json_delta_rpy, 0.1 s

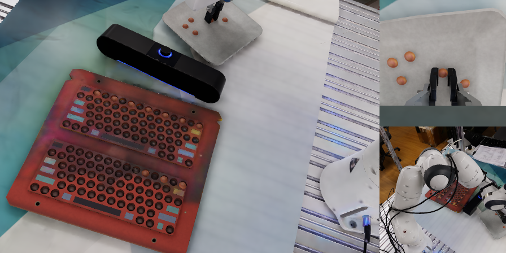R 442 -343 18, 0 0 -100, -54 -84 0, 14. Camera 385 415 733, 1 -50 -87, -93 -31 18

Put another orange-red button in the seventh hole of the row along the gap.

{"arm": {"position": {"x": -0.2, "y": 2.4, "z": 17.5}, "rotation": {"roll": 0.0, "pitch": 0.0, "yaw": -0.2}, "grip": 0.12}}
